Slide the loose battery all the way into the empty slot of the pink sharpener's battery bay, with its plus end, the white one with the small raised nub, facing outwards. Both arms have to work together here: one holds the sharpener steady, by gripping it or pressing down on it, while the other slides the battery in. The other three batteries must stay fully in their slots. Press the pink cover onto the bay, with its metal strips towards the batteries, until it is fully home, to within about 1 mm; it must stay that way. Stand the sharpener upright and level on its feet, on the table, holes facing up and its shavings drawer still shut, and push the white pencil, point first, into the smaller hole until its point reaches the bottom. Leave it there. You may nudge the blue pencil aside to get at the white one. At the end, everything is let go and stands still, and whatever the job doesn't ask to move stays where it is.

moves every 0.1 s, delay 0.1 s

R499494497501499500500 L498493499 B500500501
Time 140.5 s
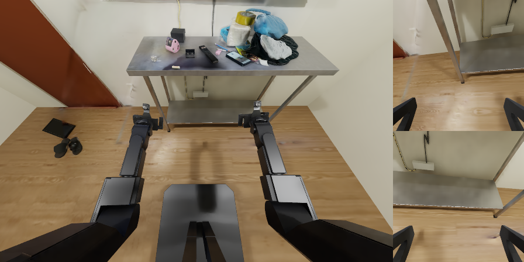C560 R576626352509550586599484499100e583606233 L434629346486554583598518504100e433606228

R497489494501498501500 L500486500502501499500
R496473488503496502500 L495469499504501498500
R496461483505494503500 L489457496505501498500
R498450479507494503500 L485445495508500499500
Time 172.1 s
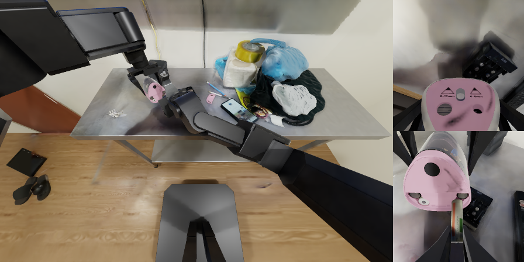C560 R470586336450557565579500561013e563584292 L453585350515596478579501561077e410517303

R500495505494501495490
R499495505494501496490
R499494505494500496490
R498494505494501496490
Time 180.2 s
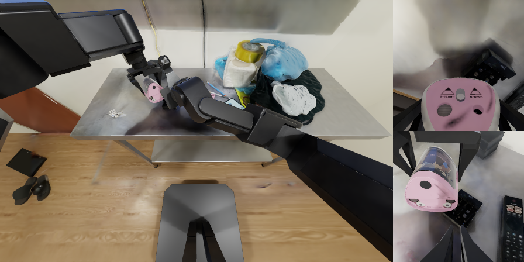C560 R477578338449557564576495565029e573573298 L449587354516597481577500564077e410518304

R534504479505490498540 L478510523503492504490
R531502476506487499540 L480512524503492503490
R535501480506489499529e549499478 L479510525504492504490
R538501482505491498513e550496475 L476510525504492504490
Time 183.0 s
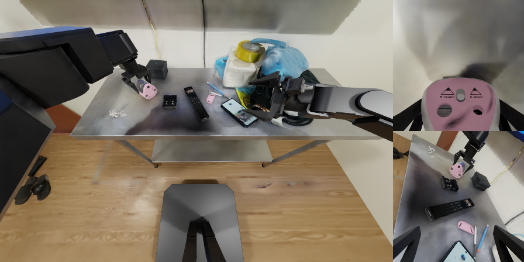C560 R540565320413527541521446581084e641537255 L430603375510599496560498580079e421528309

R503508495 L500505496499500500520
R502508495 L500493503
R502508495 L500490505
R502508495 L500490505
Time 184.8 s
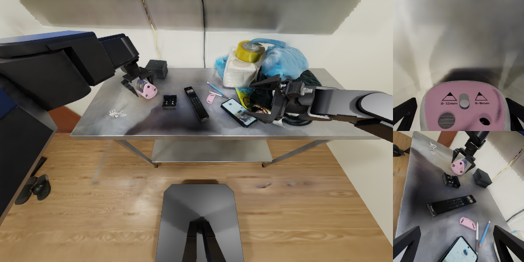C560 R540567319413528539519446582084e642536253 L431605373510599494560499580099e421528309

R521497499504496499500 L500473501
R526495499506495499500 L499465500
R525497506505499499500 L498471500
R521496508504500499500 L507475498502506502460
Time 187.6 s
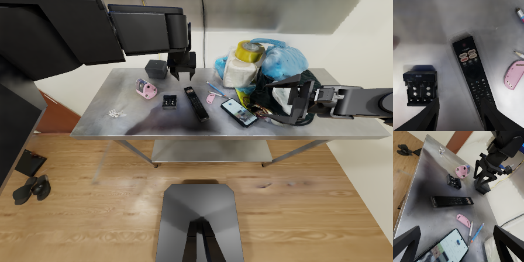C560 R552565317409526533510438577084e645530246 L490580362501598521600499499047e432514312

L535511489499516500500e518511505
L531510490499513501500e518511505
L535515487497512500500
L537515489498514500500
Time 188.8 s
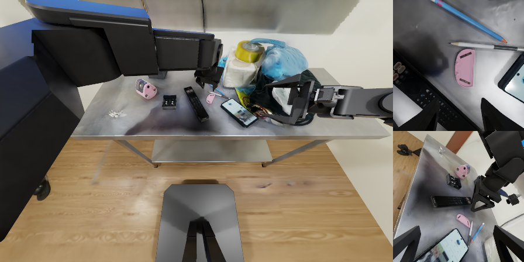C560 R552565317409526533510438577084e645530246 L514591359509598520593499464047e447520316

L506515500
L504513499
L503513500
L504513500
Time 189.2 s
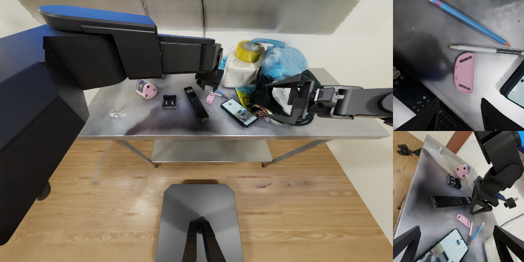C560 R552565317409526533510438577084e645530246 L515593360509598520593499464047e449522316

L504514500
L504512498
L503509497
L503507497
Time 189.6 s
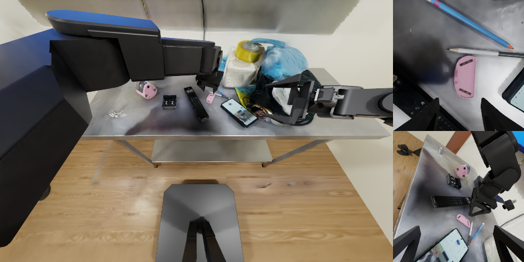C560 R552565317409526533510438577084e645530246 L515595361509598520593499464047e450524316

L503507497
L502506497
L501503498
hold
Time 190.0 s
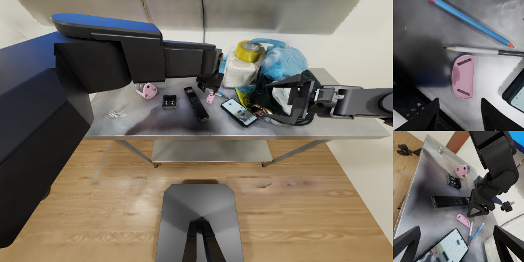C560 R552565317409526533510438577084e645530246 L516597360509598519593499464047e450525316

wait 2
L502506501500501501500
L503511502
L504518502
L502519503499501500500
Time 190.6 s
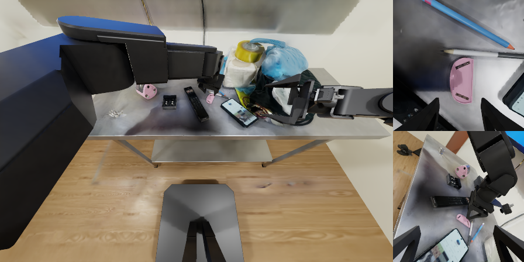C560 R552565317409526533510438577084e645530246 L518600361508598519593500462047e452526316

L501516503
L500511504
L501508503
L501508502
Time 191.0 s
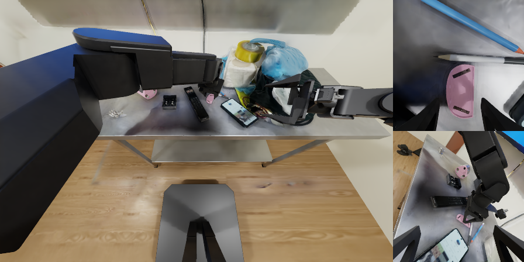C560 R552565317409526533510438577084e645530246 L518605362509598519592499462047e454530316

L500508502
L500508502
L500507501
L501506501
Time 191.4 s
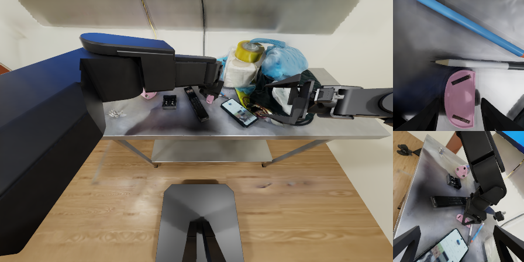C560 R552565317409526533510438577084e645530246 L519608363509598519592499462047e456531316

L500504501500500500473
L500502500500500500473
L500502498499500500485
L500502498499501500489
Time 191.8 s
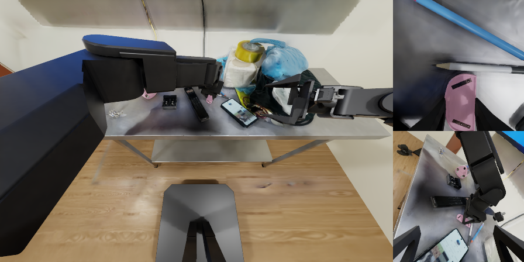C560 R552565317409526533510438577084e645530246 L519608364509598519592500462032e456532316

L500502498499501500489
L500502498499500500489
L500502498
L500502498
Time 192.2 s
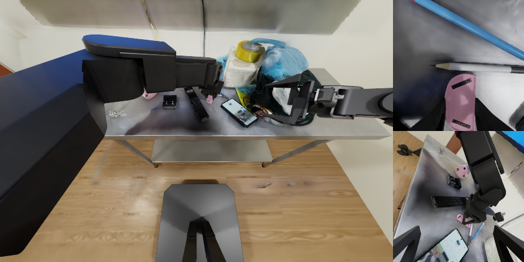C560 R552565317409526533510438577084e645530246 L519608364509598519592499461032e456531316

L500502498
L500502499
L500502499
L500502499
L500502499
L500502499
L499502499
L499502499
L499502499
L500502498
L500502499
L500498498
L499494499
L500483498
L499473499501500499490
L498466498503502493490
L493462499504503489490
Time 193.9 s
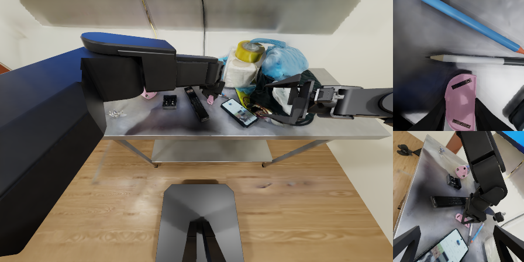C560 R552565316409526533510438577084e645530246 L521605360511598518591497459032e452530315

L486466497505503485490
L488470493506504482490
L491473487505505481490
L490478484504505481490e448520485
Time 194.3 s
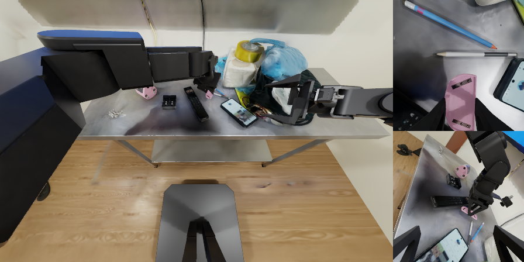C560 R552565317409526533510438577084e645530247 L516594359533591524587481455032e436531313

R495500503501499502500 L490480483504506481490e450523482
R491500505502497504500 L489478485505505480490
R481503511503494507500 L487475487505504480490
R474506516505492509500 L487474488505504481490
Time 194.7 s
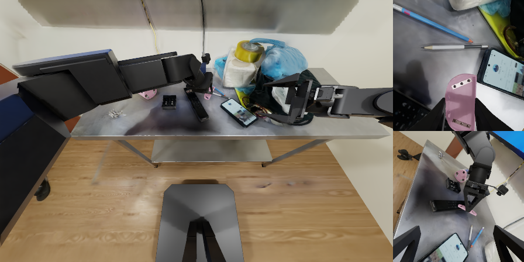C560 R548565318406520529510437577084e643534251 L514588353558577525575461446032e419539306

R469507520506491512500 L487477488505504482490
R469507521506490512500 L487478488505503483490
R479509516503494507500 L489483493503501489490
R479510517503495507500 L489482494503502488490
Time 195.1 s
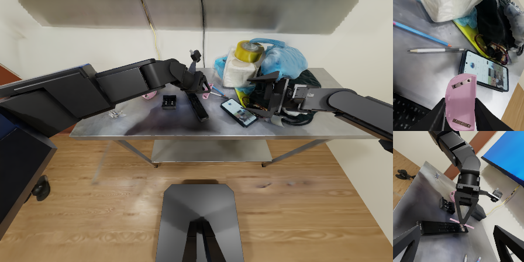C560 R536566325402502517512433573084e636546262 L510584348574563525563449441032e408545298

R475507516505492510500 L491477492505504484490
R477508516503494508500 L486485495504501489490
R475508516504493507500 L486486495503500489490e483512482
R475506517506492509500 L489478492505503485490e483514480
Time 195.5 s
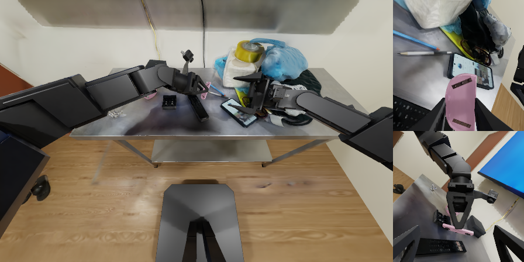C560 R528567329401488506513430570084e628554272 L509578344585546524549442436032e402549293

R477506517503495507500 L488483495504501489490
R477507510502496504500 L487486496503500490490
R481503508503496502500 L489480495505502488490
R479501509502497503500 L487483495504501489490
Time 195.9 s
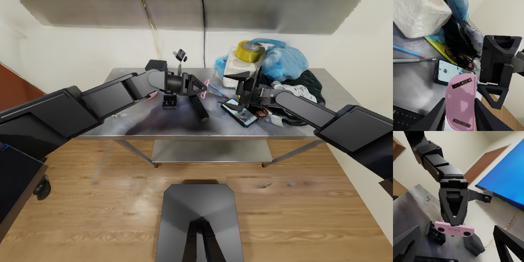C560 R520568334403478500516429568084e620560279 L508573340593529521535437431032e399554288

R484501504502497501500e486510509 L489490500502500494490
R488503500e491508504 L490490501502500495490
R490497503 L491487501503500494490
R488499499 L489489502502499494490
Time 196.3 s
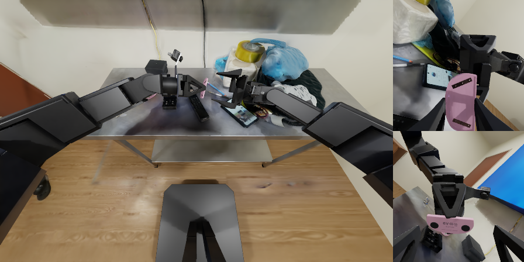C560 R515568335403477497515427567084e615562282 L507570337596519518526436428032e397556285

R488498498 L488491503502499495490
R490498498 L489491503502499496490
R492497498 L490493504502498497490
R491497497 L490492504502498497490
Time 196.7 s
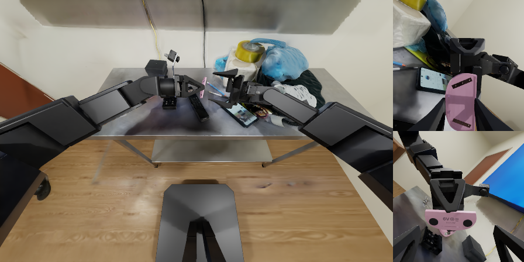C560 R512568336403477497515428567084e614563283 L506569336598513517521435427032e396557283

R490497497 L490492503502499497490
R490497497 L490491504502499497490
R493497497 L491493506502498498490
R495498497 L491495506
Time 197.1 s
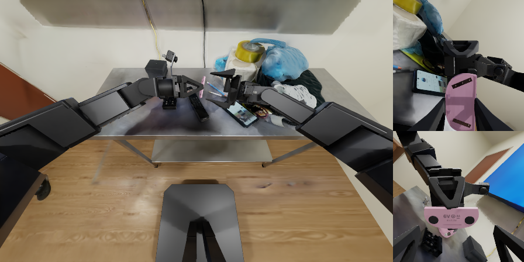C560 R510568336403477497515428568084e613564284 L505568335598509517518435426032e396558283

R497498497 L492495505
R497498497 L492494505
R497498497 L492494506
R497498497 L495495504
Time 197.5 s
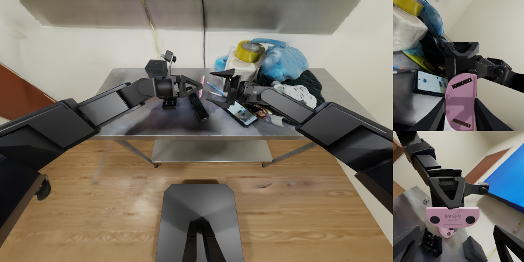C560 R510568336403477498515428568084e612564284 L504568336598509518519435426032e395558282

R497498497 L498496502
R497498497 L499497501
R497498498 L499498501
R499499499
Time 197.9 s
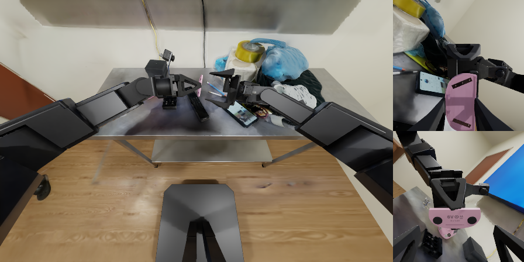C560 R509567335403477497515428568084e612564284 L503567336598509518519435426032e395558282

hold
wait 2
R498499500500500501500
R496498499
R492498498
